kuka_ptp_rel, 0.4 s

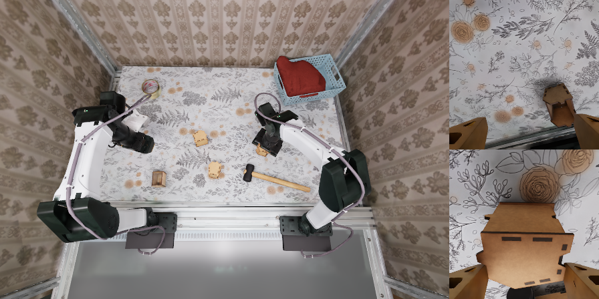R joints 27 106 76 -58 -1 58, 306 -148 68, 1 2 -100, -53 -85 -3, 54. L joints 6 86 77 -76 2 22, 271 333 173, 7 -3 -100, -26 -97 1, 66. Camera 23 21 850, 33 0 -94, 2 -100 1

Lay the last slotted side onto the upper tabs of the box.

R: PTP_REL {A1 -0.07, A2 1.17, A3 2.49, A4 -2.23, A5 -0.05, A6 0.00}
R: GRIP(43.2)
L: GRIP(67.2)
